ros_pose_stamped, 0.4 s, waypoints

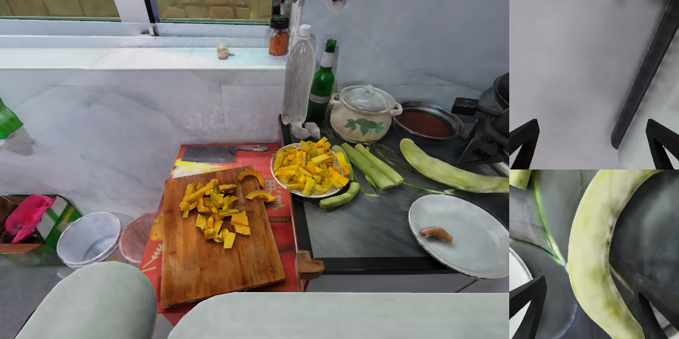R 515 -447 100, 16 22 -96, 80 -60 -1, 70. L 61 380 -385, 0 0 -100, 25 -97 0, 89. Base. Camera 64 61 508, 70 0 -71, 0 -100 0
right_pose: {position: {x: 0.5146, y: -0.4473, z: 0.0999}, orientation: {x: -0.887, y: -0.440, z: -0.121, w: 0.064}}
right_gripper: {position: 0.0705}
left_pose: {position: {x: 0.0612, y: 0.3798, z: -0.3850}, orientation: {x: -0.992, y: -0.129, z: 0.000, w: 0.001}}
left_gripper: {position: 0.0890}
base: {forward: 0.0000, left: 0.0000, turn_left: 0.000}

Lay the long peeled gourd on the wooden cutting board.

right_pose: {position: {x: 0.5143, y: -0.4460, z: 0.0404}, orientation: {x: -0.888, y: -0.440, z: -0.119, w: 0.065}}
right_gripper: {position: 0.0713}
left_pose: {position: {x: 0.0612, y: 0.3797, z: -0.3852}, orientation: {x: -0.992, y: -0.128, z: 0.000, w: 0.001}}
